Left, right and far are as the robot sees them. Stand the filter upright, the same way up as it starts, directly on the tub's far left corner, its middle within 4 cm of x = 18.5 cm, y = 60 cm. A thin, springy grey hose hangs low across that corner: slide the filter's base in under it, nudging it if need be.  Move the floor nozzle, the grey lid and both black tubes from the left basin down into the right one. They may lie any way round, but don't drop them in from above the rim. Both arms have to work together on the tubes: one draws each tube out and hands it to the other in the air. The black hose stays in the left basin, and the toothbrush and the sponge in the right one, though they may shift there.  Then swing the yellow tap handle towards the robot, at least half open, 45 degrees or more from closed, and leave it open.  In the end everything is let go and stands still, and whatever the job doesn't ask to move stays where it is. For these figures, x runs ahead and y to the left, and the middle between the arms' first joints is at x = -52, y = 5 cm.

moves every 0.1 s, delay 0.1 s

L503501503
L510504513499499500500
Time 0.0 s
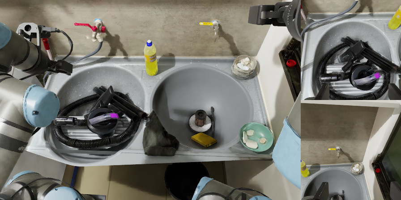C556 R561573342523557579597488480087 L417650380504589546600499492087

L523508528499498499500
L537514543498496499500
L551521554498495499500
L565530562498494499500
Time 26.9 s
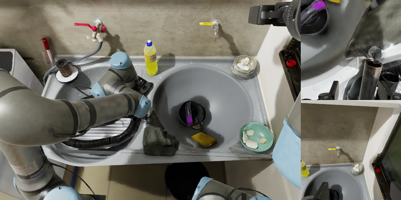C556 R561573342523557579597488480087 L479737403519598500444512418061

L496500498
hold
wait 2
L495502502499497500500
L482507506496490499500
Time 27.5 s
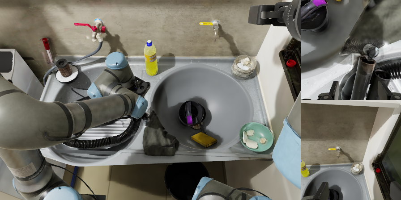C556 R561573342523557579597488480087 L477737402519598500447511416061

L464514512493478499500
L445520516489467498500
L431525516487459498500
L420528514485453497500
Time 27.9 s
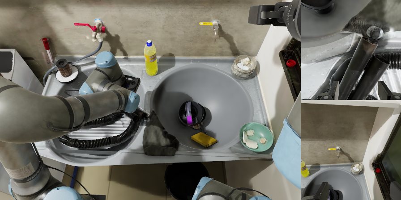C556 R561573342523557579597488480087 L463742406521598497473503404061

L414530510483449497500
L412530505483448496500
L415529499483449496500
L422526494484454496500
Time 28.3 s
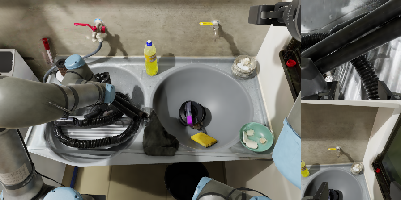C556 R561573342523557579597488480087 L433752409529595493535483408061

L434522492486460496500
L449517491489469497500
L469511493493480498500
L486505497497491499500
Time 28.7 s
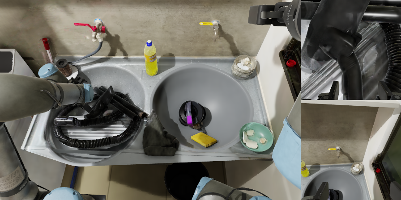C556 R561573342523557579597488480087 L410759407536593493571467438061

L497502499
hold
hold
hold
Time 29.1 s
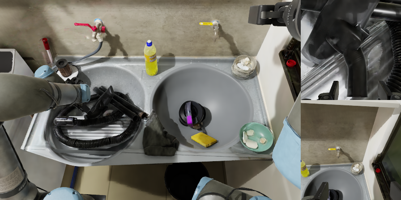C556 R561573342523557579597488480087 L408760406537593493574466441061

L502506499500500500494
L505511499501500500494
L507516498501500500494
L507516498
L507516498501500501500
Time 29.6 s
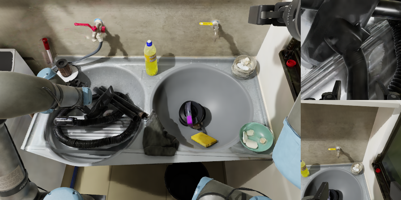C556 R561573342523557579597488480087 L409764406537593494574467441055

L507515499
L507515498
L506514498501499500500
L504508499501499500460
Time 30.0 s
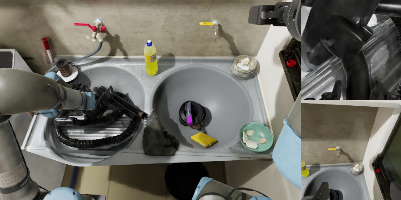C556 R561573342523557579597488480087 L412769405537593495574468441055

L502503500500500500460
L500500500500500500460
L500500500500500500462
L500500500500500500465
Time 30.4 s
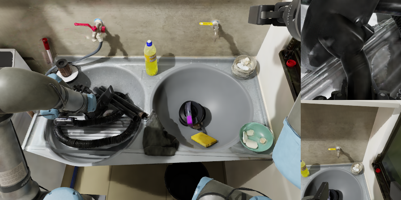C556 R561573342523557579597488480087 L413771405537593496574468441034

L500500500499500500465
L500500500500500500465
hold
hold
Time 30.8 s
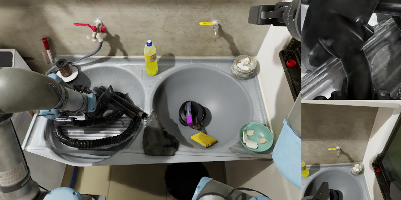C556 R561573342523557579597488480087 L413770405537593496575468442034

hold
hold
L500494500
L500488500
L500483500
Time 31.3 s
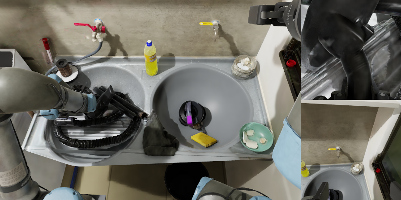C556 R561573342523557579597488480087 L413770405537593496575468442034

L500482502
L500481502
L500481502
L500481502
